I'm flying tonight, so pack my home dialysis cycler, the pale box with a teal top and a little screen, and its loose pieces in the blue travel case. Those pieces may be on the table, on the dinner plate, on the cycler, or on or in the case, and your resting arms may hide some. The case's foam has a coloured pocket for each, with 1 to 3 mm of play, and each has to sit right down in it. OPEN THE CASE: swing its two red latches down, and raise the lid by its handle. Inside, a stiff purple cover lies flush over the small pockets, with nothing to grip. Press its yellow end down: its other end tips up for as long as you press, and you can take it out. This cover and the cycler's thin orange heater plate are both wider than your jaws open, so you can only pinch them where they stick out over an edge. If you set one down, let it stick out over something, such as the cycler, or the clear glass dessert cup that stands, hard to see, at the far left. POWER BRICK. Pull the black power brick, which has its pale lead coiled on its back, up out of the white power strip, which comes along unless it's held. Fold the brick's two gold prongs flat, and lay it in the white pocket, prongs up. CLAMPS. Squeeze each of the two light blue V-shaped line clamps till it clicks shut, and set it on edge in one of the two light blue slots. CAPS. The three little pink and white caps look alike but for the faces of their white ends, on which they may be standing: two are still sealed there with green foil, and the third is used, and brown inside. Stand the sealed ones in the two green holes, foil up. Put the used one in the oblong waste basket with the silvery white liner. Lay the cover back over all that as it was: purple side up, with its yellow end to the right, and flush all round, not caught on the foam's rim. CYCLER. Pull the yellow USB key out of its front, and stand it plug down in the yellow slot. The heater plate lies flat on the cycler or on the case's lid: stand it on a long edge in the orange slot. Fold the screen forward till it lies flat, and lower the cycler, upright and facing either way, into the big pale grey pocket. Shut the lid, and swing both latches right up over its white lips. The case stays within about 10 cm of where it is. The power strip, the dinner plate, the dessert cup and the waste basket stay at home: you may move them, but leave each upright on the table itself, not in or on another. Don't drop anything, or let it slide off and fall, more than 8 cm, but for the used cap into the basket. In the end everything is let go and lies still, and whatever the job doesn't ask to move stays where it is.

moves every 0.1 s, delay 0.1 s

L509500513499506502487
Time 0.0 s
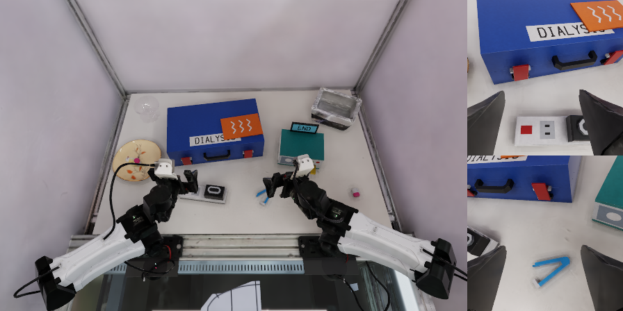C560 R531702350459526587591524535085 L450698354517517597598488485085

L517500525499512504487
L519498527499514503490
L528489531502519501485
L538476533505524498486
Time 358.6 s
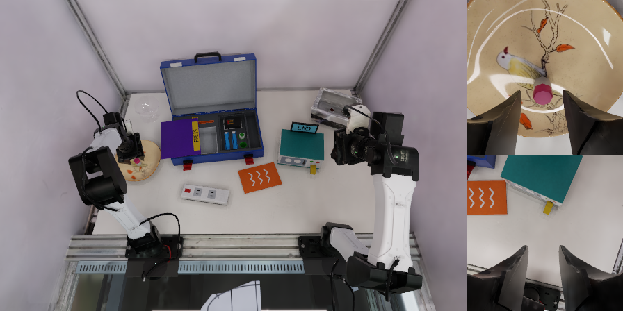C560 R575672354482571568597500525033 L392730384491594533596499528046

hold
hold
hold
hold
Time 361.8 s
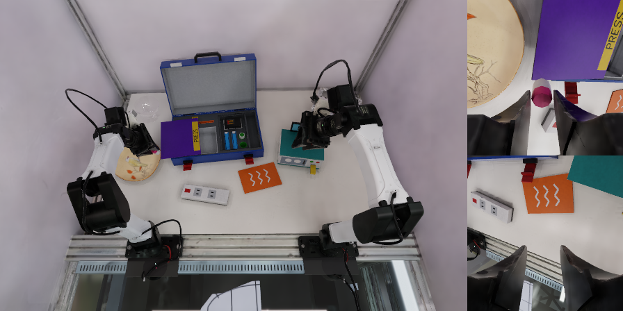C560 R547680366455581538589545510036 L419709383521583552588461528023

R461490514490501519505 L543467511518498479490
R460490513489501519505 L544465512519498479490
R464488512491501518500 L539467511518498480490
R462488514490501519500 L541464512519498479490
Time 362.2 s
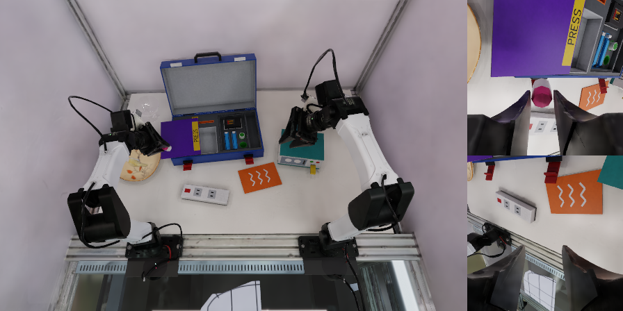C560 R537682370444578529581558501040 L430704383531574560579445526023

R460488515489501520500 L542462513520498478490
R463487513490500518500 L538465512518498480490
R461487515489500519500 L541462512520499479490
R460487514488501520500 L541459512521498478490
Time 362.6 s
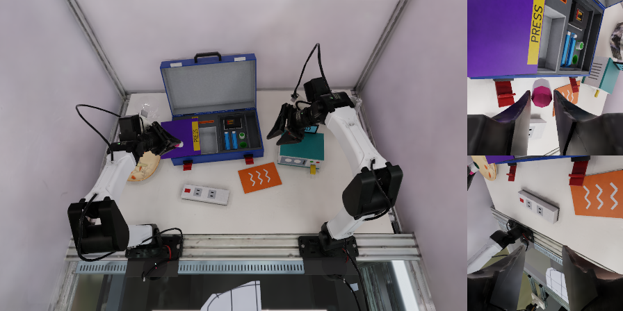C560 R527684374435573521573568491040 L441699384540561568569431522023

R464486513490501519500 L536462511519498480490
R461486514489500520500 L539461511520498479490
R459486515488500521500 L539460513522497478490
R465486513490500519500 L532465511520496481490
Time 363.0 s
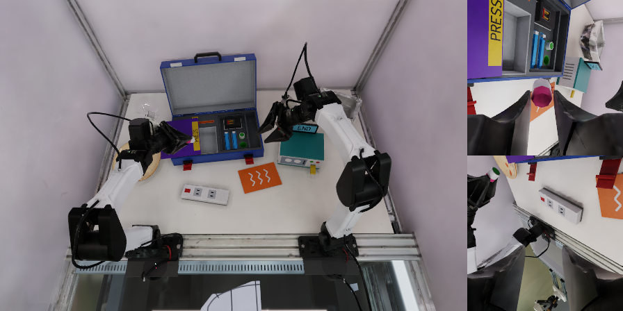C560 R517685378425565514562576480040 L453696385548547574557419515023

R463486514489500520500 L535463510521496479490
R461484515488500521500 L535457512523494477490
R467485513490500519500 L528460512522495480490
R465489513488499519500 L524462510520495482490
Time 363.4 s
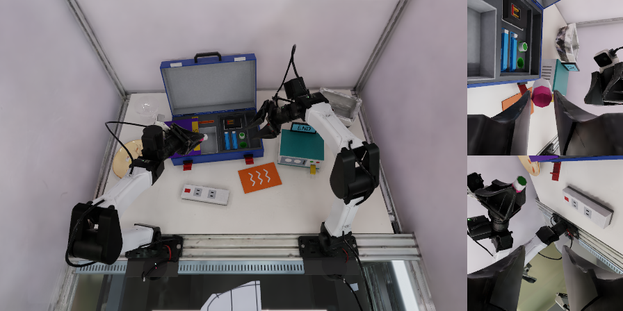C560 R507685383417554510550581470040 L465694385553532579543410507023

R467488512488499519500 L515464511518495484490
R469489511488499518500 L511467510516495486490
R477492505491498514500 L508472507514496489490
R481493504492498512500 L504475504512497491490
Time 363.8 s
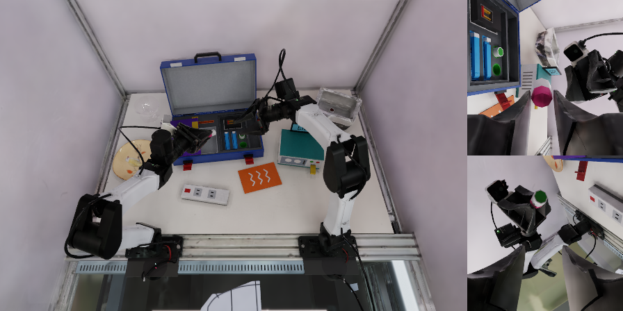C560 R498685387410543507537584460040 L472690387554519582533406500023

R484493503493498511500 L500477503510498493490
R484493503493498511500 L498480502509498495490
R485497502493497509500 L498482501508499496490
R487497501493497508500 L498483501507499496490
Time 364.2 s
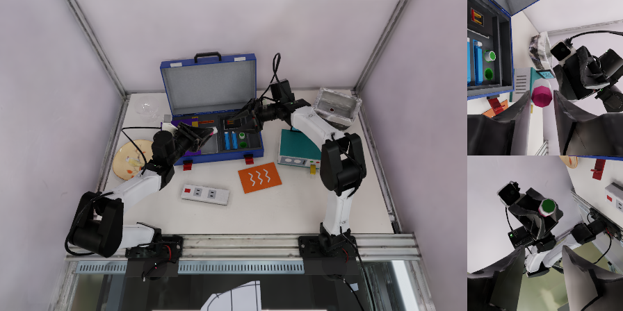C560 R493684389407536506530584455040 L473688388553515584530405498023

R488497501495497508500 L499484500507500496490
R489496500495497507500 L499486500506500497490
R489497500495497507500 L500488500505500498490
R491497499496497506500 L500491499503500499490
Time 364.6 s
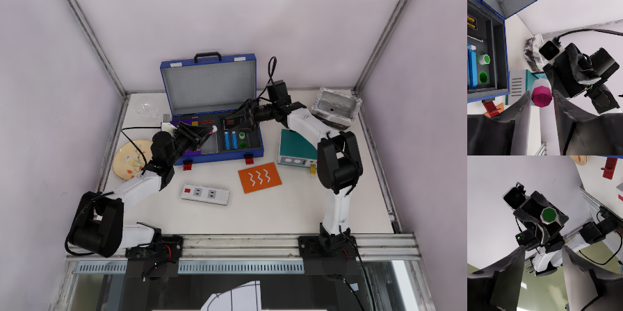C560 R490684391405531505525584451040 L473686388553510584528404494023

R494498497497497505500 L500494499
R497498496498497503500 L500497499
R498498496498497503500
R499499496499496502500
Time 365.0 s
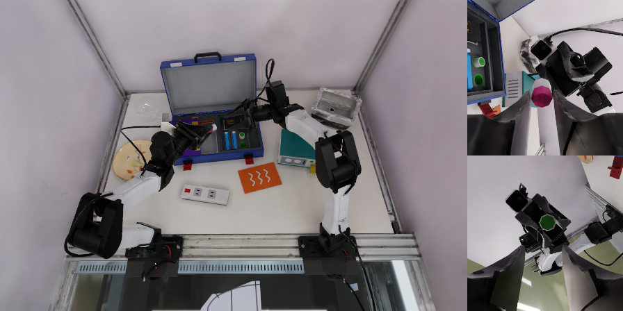C560 R488684392404528505522583449040 L473684388553508585527404492023

R499499495499496502500
R499500496499497501500
R499500497
R499499498
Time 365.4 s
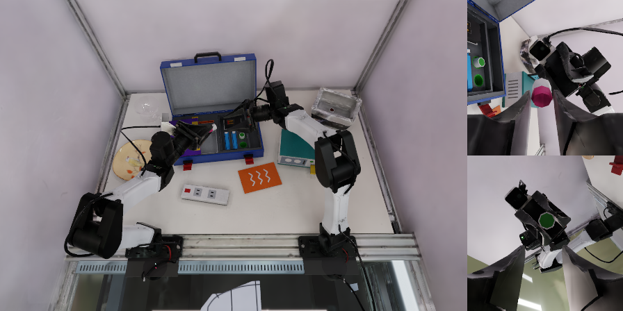C560 R488684391404527503522583449040 L472684388553508585527404492023

hold
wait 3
R494502500
R487504500
R482506500
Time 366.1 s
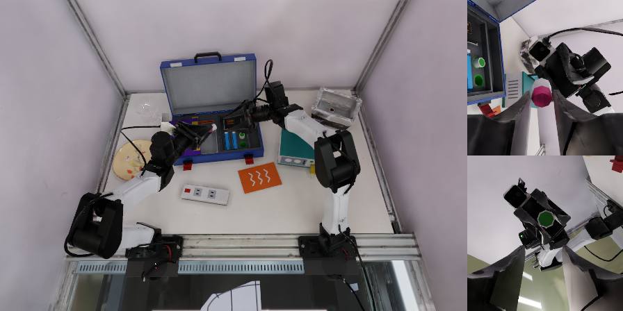C560 R487684390404527501522583449040 L472684388552508585527404492023

R479507502
R485503506
R488500509503503501500
R490498510503504501500
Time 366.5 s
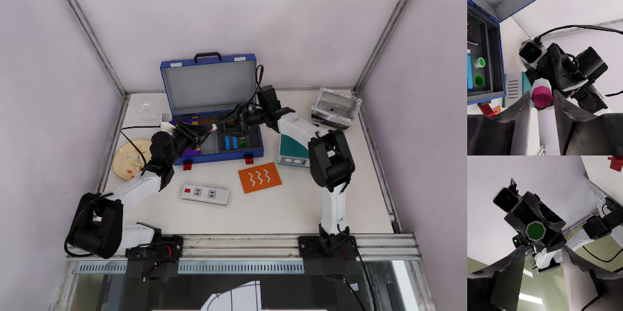C560 R482687388404527497524582448040 L472684388552508585527404492023

R489497510503504501500
R490496508503503501500
R490495508504503501500
R490494509504503501500
